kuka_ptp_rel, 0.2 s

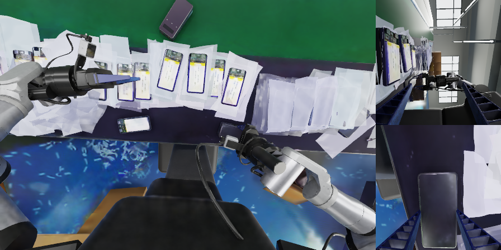R joints 3 -68 47 -137 -32 62 -109, 120 -210 41, 5 26 -97, 98 -18 0, 63. L joints -44 63 -87 -60 19 -83 -34, 325 171 216, 17 -99 0, 0 0 100, 90. Camera 311 2 716, -23 -1 -97, 6 -100 -1

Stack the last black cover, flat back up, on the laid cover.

R: PTP_REL {A1 -0.01, A2 0.34, A3 0.13, A4 0.52, A5 0.13, A6 -0.22, A7 -0.19}
R: GRIP(51.5)
L: PTP_REL {A1 0.01, A2 0.00, A3 0.03, A4 0.00, A5 -0.08, A6 0.00, A7 -0.01}
L: GRIP(90.3)
